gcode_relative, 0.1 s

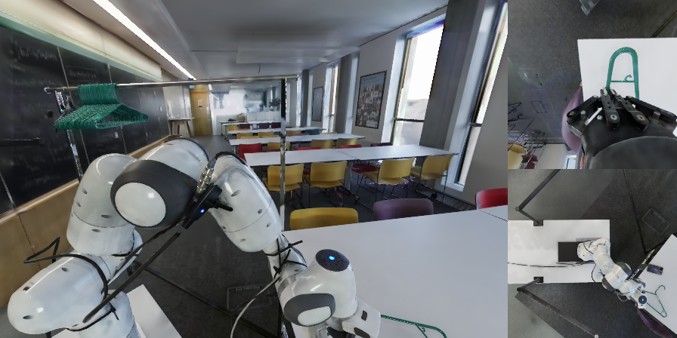R 423 -442 58, 15 -12 -98, 64 77 1, 8. Camera -22 -540 721, 70 66 -29, 68 -73 -3

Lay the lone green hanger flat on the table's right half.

G91 G1 X-1.0 Y-1.5 Z-5.1 A0.0 B0.0 C0.0 S0.0
